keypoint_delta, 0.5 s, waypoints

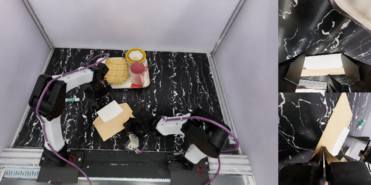R -56 851 305, -73 69 0, -68 -72 15, 0. L -180 848 449, 2 100 3, 82 -4 57, 86. Camera 870, 2 86 52, 100 -2 0

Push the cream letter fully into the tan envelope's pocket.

R500500500504503499503504499 L496511500492504504488497494
